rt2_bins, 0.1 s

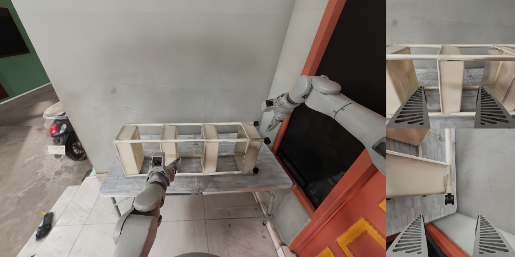R 788 -396 304, 63 0 -77, 77 0 63, 119. L 590 140 203, 94 0 -35, 0 -100 0, 119. Base. Camera 41 24 733, 84 -2 -55, -1 -100 1

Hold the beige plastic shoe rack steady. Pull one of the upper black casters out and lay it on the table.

0 128 128 128 128 128 128 3 128 128 128 128 128 128 2 132 127 129
